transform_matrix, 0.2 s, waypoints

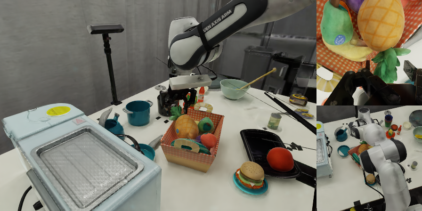R 719 -9 116, 0 0 -100, 59 81 0, 67. Camera 362 545 502, 56 -68 -47, -77 -64 1
matrix: -0.806 0.592 -0.002 0.719 0.592 0.806 0.004 -0.009 0.004 0.002 -1.000 0.116; gripper: 0.067

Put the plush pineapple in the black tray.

matrix: -0.804 0.594 -0.004 0.717 0.594 0.804 0.001 -0.009 0.003 -0.002 -1.000 0.116
